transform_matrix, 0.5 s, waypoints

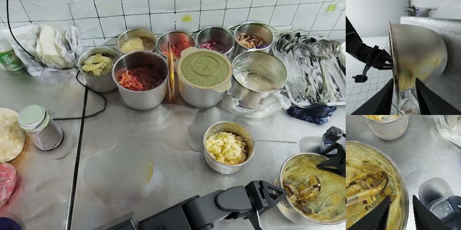R 372 -405 120, 28 44 -86, 84 -54 -1, 37. L 288 -256 118, 14 -96 -23, -4 23 -97, 37. Camera 106 28 790, 56 -4 -83, -7 -100 0
right matrix: 0.470 0.839 0.275 0.372 0.716 -0.544 0.437 -0.405 0.516 -0.008 -0.856 0.120; gripper: 0.037
left matrix: -0.989 -0.037 0.140 0.288 -0.145 0.225 -0.963 -0.256 0.004 -0.974 -0.228 0.118; gripper: 0.037

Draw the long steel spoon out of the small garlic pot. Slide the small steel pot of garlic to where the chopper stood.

right matrix: 0.466 0.834 0.295 0.376 0.707 -0.552 0.442 -0.406 0.532 0.002 -0.847 0.137; gripper: 0.038
left matrix: -0.989 -0.025 0.142 0.286 -0.145 0.197 -0.970 -0.236 -0.004 -0.980 -0.199 0.136; gripper: 0.038
